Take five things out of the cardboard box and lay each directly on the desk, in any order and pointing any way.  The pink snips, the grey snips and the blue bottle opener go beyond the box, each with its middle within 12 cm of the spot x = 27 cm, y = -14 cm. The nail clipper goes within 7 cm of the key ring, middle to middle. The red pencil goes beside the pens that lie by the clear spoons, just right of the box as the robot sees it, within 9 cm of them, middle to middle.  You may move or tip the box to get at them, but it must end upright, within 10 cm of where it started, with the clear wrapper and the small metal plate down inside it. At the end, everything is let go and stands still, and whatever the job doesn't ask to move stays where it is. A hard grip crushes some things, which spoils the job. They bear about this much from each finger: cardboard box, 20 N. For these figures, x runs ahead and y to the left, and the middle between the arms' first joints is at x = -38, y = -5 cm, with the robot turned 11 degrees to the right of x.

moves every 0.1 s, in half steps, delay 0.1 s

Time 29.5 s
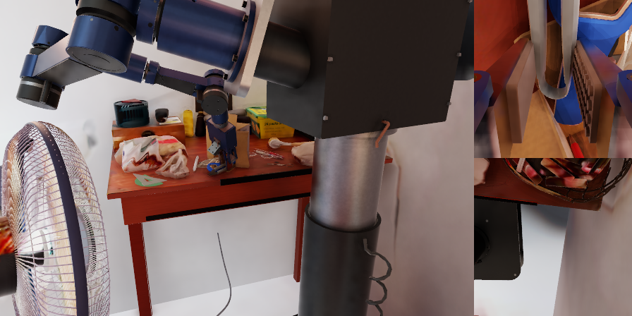C520 R614539543498600501591501541075 L489597506505586551430467563019

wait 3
L500484500
L500470500
L498450501
L498434501
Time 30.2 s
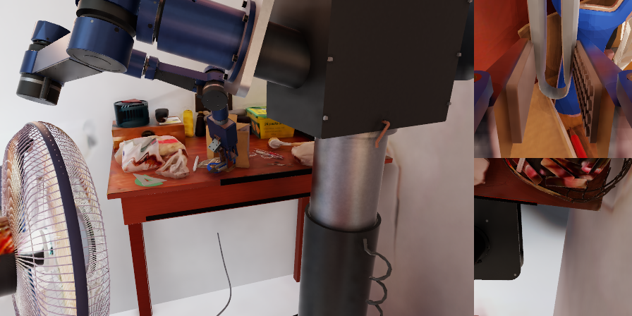C520 R614539543498600501591501541075 L489593506506586550429468563019

L450418517492470511490
L398410532484440520490
L415394561486438519490
L432384584490442519490
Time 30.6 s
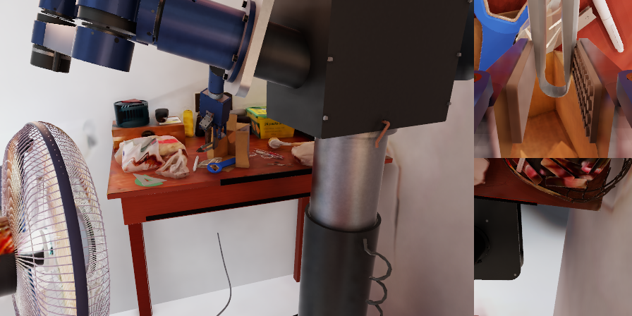C520 R614539543498600501591501541075 L475577510483590540417465543019

L468408612494454510490
L497438634496464500490
L499494642497476490490
L504546635499488482490
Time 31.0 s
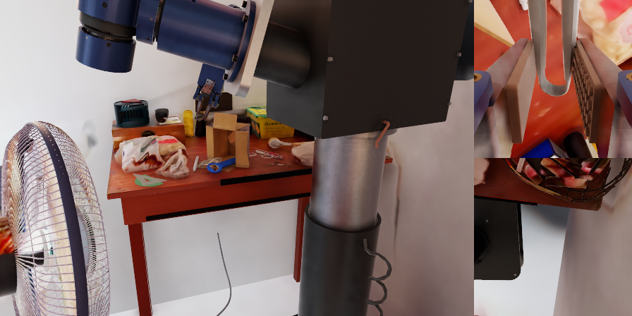C520 R614539543498600501591501541075 L468561535468591527409463517019

L498590616503494469490
L501614600507500459490
L503596567510498460490
L510574543512496459490
